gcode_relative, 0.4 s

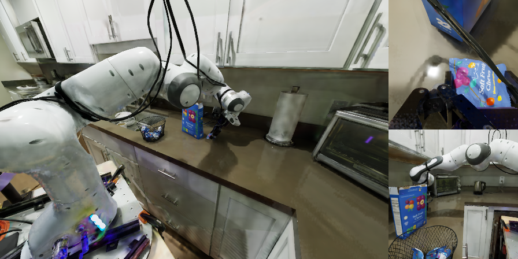R 690 52 10, -30 44 -84, 83 55 -1, 67. Camera 49 -421 448, 63 63 -45, 71 -70 1

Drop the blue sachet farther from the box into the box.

G91 G1 X0.0 Y-1.7 Z1.8 A0.0 B-0.2 C0.1 S39.4
